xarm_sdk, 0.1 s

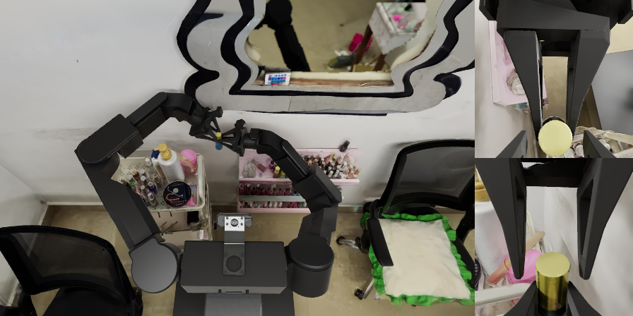R 453 55 353, 18 97 -17, 98 -18 1, 20. L 455 71 375, -11 -63 -77, -99 16 1, 38. Camera -171 -1 1218, 53 -1 -85, 1 -100 1
right.set_servo_cartesian([453.0, 54.9, 353.1, 177.1, -80.3, 82.5])
right.set_gripper_position(167)
left.set_servo_cartesian([455.5, 70.9, 375.1, 179.5, -39.8, -99.0])
left.set_gripper_position(326)

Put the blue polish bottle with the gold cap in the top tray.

right.set_servo_cartesian([451.5, 57.7, 350.7, 181.3, -80.1, 78.6])
right.set_gripper_position(45)
left.set_servo_cartesian([452.0, 69.5, 375.0, 179.5, -39.9, -99.6])
left.set_gripper_position(332)
